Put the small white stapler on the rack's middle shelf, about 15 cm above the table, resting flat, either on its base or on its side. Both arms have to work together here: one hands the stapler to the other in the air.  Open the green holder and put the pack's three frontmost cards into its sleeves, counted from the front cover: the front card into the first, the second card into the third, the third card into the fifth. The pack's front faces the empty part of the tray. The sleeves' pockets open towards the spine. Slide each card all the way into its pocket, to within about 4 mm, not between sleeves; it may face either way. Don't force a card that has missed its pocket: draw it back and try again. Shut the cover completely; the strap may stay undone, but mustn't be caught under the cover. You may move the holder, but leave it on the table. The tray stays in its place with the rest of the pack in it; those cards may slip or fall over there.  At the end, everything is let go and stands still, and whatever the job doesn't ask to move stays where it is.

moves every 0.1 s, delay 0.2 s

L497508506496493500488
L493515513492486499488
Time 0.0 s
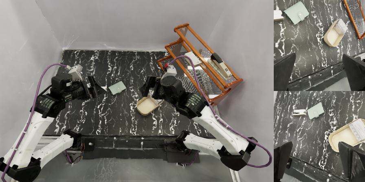C559 R517662351459548577588543520092 L451666350548554570583447484092

L490523519488480499491
L488528522485477499500
L487529523485475499500
L486527522486474499500
L485526521486473499500
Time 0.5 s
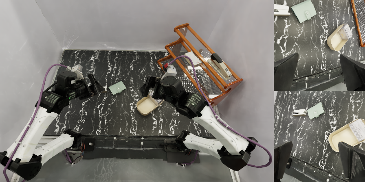C559 R517662351459548577588543520092 L449673356535563569584446506081

L484525521487473499500
L484525521487473499500
L483523522487472499500
L483522522487472499500
L483518522488472500500
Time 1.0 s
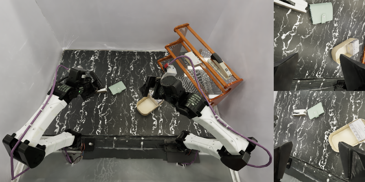C559 R517662351459548577588543520092 L446685363516577562578452540081

L483515523489472500500
L483514523490472500500
L483515523489472500500
L483516521489472500500
L483516521488472500500
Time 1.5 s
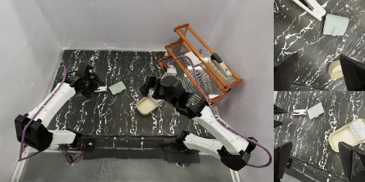C559 R517662351459548577588543520092 L442696371499587549562462569081

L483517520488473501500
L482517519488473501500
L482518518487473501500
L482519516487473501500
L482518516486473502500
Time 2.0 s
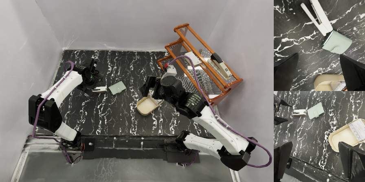C559 R517662351459548577588543520092 L439704379488594531538475589081

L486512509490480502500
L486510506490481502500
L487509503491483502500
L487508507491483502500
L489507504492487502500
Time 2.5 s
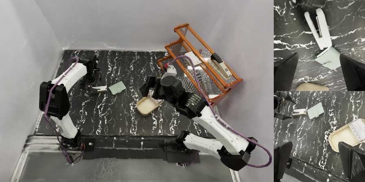C559 R517662351459548577588543520092 L436712386482597514513488598081

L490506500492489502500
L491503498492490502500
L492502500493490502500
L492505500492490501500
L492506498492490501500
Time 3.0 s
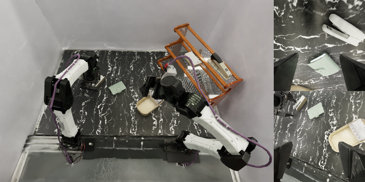C559 R517662351459548577588543520092 L434714390481598508503493600081

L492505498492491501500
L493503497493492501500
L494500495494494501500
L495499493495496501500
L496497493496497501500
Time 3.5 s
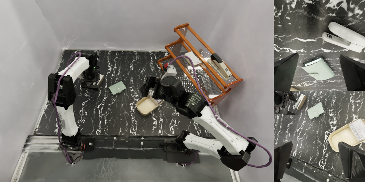C559 R517662351459548577588543520092 L433717391480598502495497600081

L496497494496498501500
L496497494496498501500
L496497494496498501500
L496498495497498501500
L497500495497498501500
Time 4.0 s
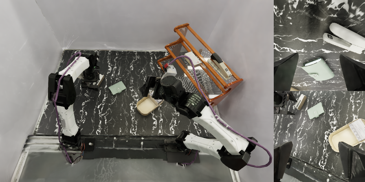C559 R517662351459548577588543520092 L433717391480598500494499600081

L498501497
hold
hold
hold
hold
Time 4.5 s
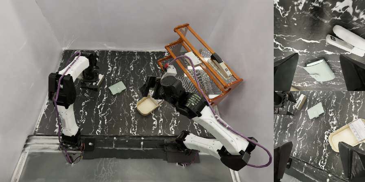C559 R517662351459548577588543520092 L432717390479598496492502600081

hold
L499499503502509501500
L498500504504517502500
L498500506505525502500
L497500507506529503500
L497499506506532504500
L496496507508533504500
L497493508509534504500
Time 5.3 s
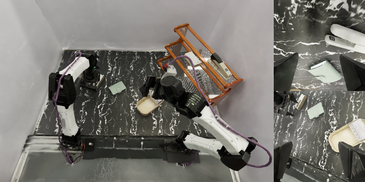C559 R517662351459548577588543520092 L431719390478598502517502599081

L497491509510534504500
L498490511510534505500
L497492511510534505500
L498493510510534505500
L498493510510534505500
